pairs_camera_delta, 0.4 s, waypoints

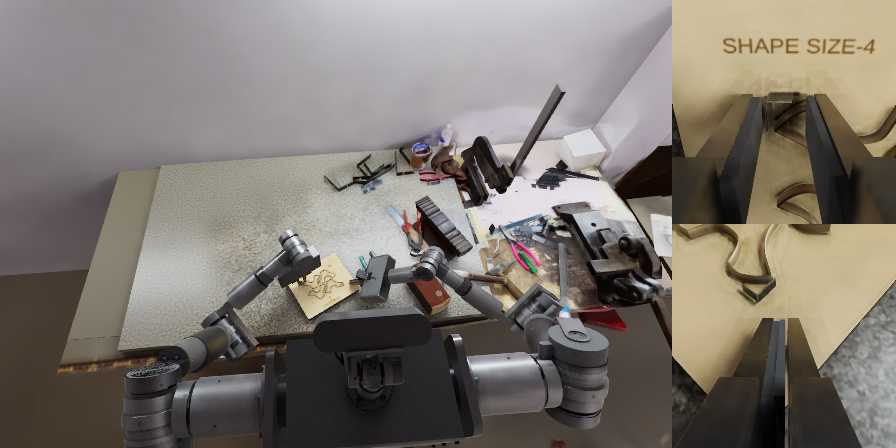R 60 204 1298, -67 21 71, 28 -81 51, 0. L -121 200 1300, 4 53 84, 84 -47 26, 16. Camera 1246, -2 -53 -85

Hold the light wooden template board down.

R: position x=+0 y=+0 z=+0 rotation rx=+0.0 ry=+0.1 rz=+0.0 | L: position x=+0 y=-2 z=-3 rotation rx=+0.1 ry=-0.1 rz=+0.1 grip=-1
